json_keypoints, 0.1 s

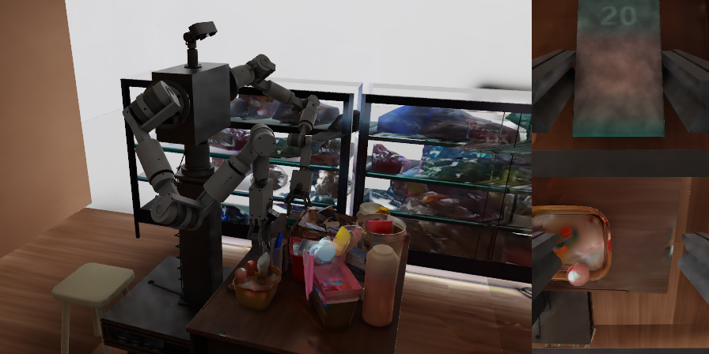R 398 -471 257, 0 2 -100, 1 -100 -2, 74. L 299 223 43, 0 -54 -84, -100 -1 0, 53. Camera 849 -1678 947, -32 88 -34, 94 34 0
{"right": {"points": [397.9, -473.9, 377.0, 397.3, -424.0, 258.2, 398.1, -518.1, 255.9]}, "left": {"points": [298.4, 287.6, 143.8, 262.1, 222.7, 42.6, 335.6, 223.1, 42.7]}}

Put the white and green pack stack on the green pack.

{"right": {"points": [398.0, -473.9, 377.0, 397.3, -424.0, 258.2, 398.1, -518.1, 256.0]}, "left": {"points": [298.3, 287.4, 144.0, 251.8, 222.5, 42.9, 345.9, 223.0, 43.0]}}
